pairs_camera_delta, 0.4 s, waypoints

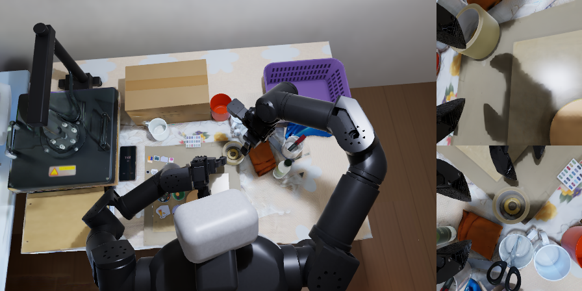R 132 2 1172, 1 29 96, 71 -68 20, 60. L -24 53 1276, 17 -16 97, -98 5 18, 75. Camera 1296, -1 -29 -96

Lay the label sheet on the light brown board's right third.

R: position x=+0 y=+0 z=+0 rotation rx=-0.1 ry=+0.0 rz=+0.0 grip=+1 | L: position x=-85 y=-74 z=+33 rotation rx=+0.1 ry=-10.3 rz=+1.2 grip=+1
